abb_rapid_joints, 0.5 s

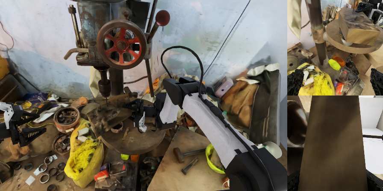R joints 9 182 98 79 -71 -95, 466 -2 80, 17 98 -4, 0 4 100, 61. L joints 40 149 75 -29 71 103, 361 335 132, 55 -78 -31, -82 -58 1, 94. Camera -80 -4 623, 77 -12 -63, -11 -99 6
T_ROB_R: MoveAbsJ [9.1,182.4,98.4,78.8,-71.2,-95.4], vmax, fine, tool0;
T_ROB_R: g_MoveTo 60.6;
T_ROB_L: MoveAbsJ [40.0,149.1,74.5,-28.7,70.6,103.3], vmax, fine, tool0;
T_ROB_L: g_MoveTo 94.0;

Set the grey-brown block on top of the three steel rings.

T_ROB_R: MoveAbsJ [9.4,185.3,99.6,78.4,-70.9,-95.7], vmax, fine, tool0;
T_ROB_R: g_MoveTo 42.9;
